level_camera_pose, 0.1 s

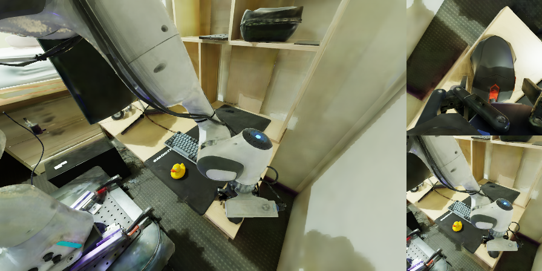R 111 538 223, -2 100 0, -100 -2 2, 87. Camera 552, 0 65 76, 100 1 0
R528635306498600500400498502087

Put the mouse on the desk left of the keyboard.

R529635306500600499400500502088
